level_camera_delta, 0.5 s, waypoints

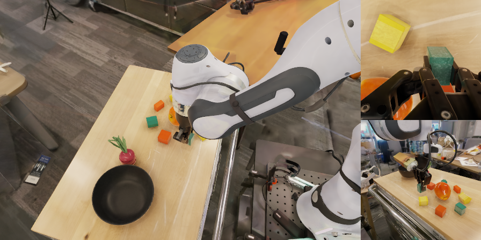R 22 676 419, 0 100 1, -49 1 -87, 27. Camera 722, 0 81 59, 100 0 0

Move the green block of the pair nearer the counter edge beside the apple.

R495522501499501500473
